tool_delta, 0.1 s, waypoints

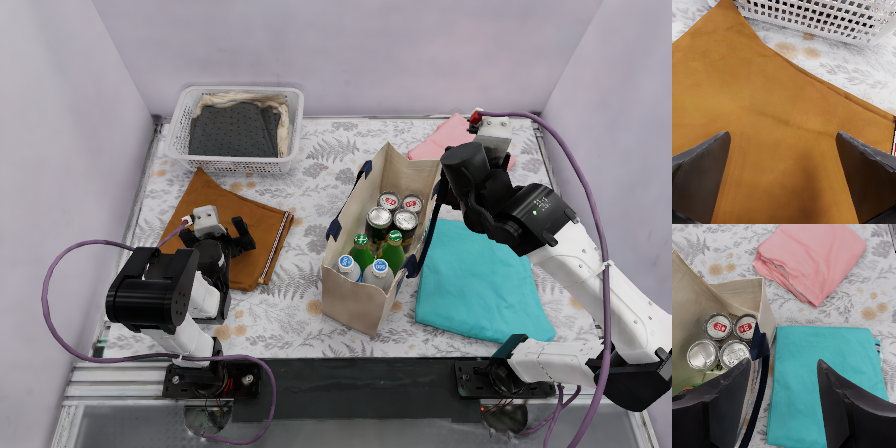R 225 642 474, 13 49 86, 99 -1 -14, 49. L -272 902 533, -13 19 97, 97 -17 16, 86. Camera 971, -1 86 52, 100 1 0

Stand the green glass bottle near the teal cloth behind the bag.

R500486485492504500501
